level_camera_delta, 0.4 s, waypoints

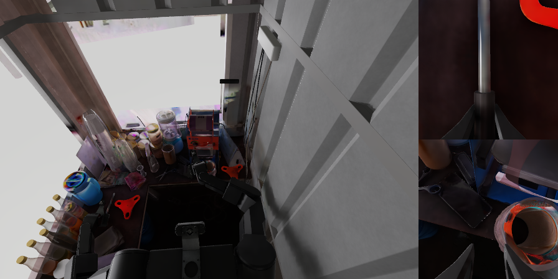R -101 1009 667, -17 80 57, 95 -2 32, 31. L -668 1167 405, -17 93 33, 98 18 0, 18. Camera 1188, -2 75 67, 100 3 0

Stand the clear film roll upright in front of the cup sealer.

R500500500500500500501 L500499501500501502515
